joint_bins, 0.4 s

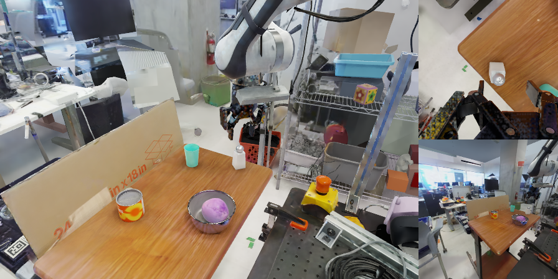R joints -7 21 -19 -122 11 143 4, 521 -254 123, 2 0 -100, 61 79 1, 67. Camera 210 416 529, 47 -73 -50, -84 -54 0

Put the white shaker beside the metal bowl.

126 130 128 130 130 127 126 192
